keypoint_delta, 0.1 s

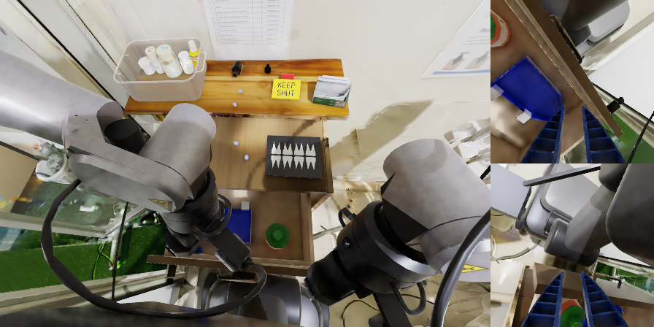R 93 464 -61, -25 88 -39, -89 -37 -27, 24. L -135 469 25, -12 95 -30, -56 -31 -77, 23. Camera 444, -8 91 40, 100 9 0

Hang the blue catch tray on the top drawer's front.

R504520481499498494493491490 L511500509505505510506499499
